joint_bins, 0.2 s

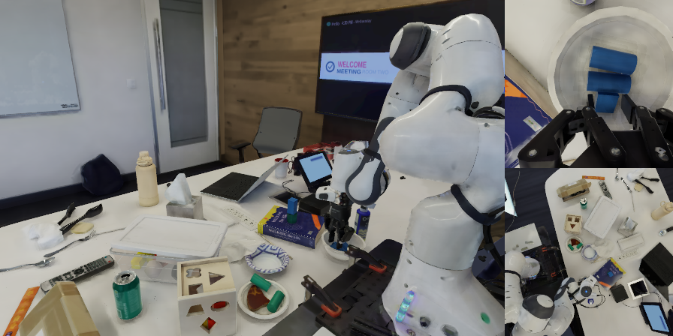R joints -64 46 15 -130 -64 168 -62, 350 -275 56, -1 0 -100, -95 32 1, 41. Camera -98 565 661, 69 -64 -34, -67 -74 2

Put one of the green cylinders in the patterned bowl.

123 111 139 114 139 124 128 119
